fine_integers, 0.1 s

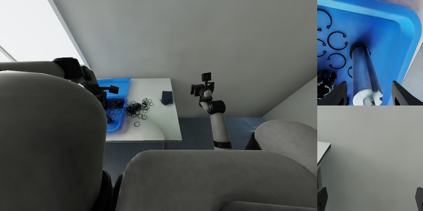R 592 -210 149, 99 -1 -11, 1 -99 16, 89. L 397 366 130, -14 -4 -99, -95 -28 15, 45. Base. Camera 64 59 478, 71 1 -71, 0 -100 -1
59210,-21025,14918,22602,1712,20136,8890,39684,36586,13010,24204,-18053,-1373,4453,0,0,0

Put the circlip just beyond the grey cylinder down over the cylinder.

59210,-21027,14916,22622,1724,20113,8890,40431,35388,12952,25776,-16882,-1625,4602,-15,8,1
